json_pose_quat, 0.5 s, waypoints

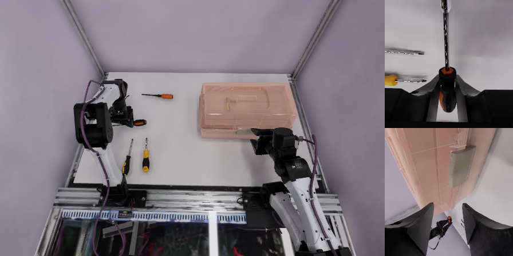R 224 -241 193, 81 6 -58, -58 -5 -82, 46. L 351 326 66, -7 16 -98, 99 12 -5, 23. Camera -205 -8 944, 52 2 -85, 3 -100 -1
{"right": {"position": [0.224, -0.241, 0.193], "rotation": [0.336, -0.655, 0.600, -0.314], "gripper": 0.046}, "left": {"position": [0.351, 0.326, 0.066], "rotation": [0.081, -0.664, -0.743, -0.035], "gripper": 0.023}}

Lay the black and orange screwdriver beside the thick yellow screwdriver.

{"right": {"rotation": [0.335, -0.658, 0.599, -0.310]}, "left": {"position": [0.358, 0.322, 0.086], "rotation": [0.070, -0.667, -0.740, -0.047], "gripper": 0.000}}
